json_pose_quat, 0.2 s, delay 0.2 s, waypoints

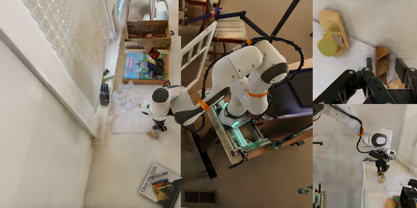R 527 6 24, 0 0 -100, -14 99 0, 41. Camera 657 392 1080, -13 -44 -89, -96 29 0
{"arm": {"position": [0.527, 0.006, 0.024], "rotation": [0.002, -0.068, 0.998, 0.001], "gripper": 0.041}}

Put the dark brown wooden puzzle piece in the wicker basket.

{"arm": {"position": [0.530, 0.004, 0.021], "rotation": [0.001, -0.058, 0.998, -0.001], "gripper": 0.001}}
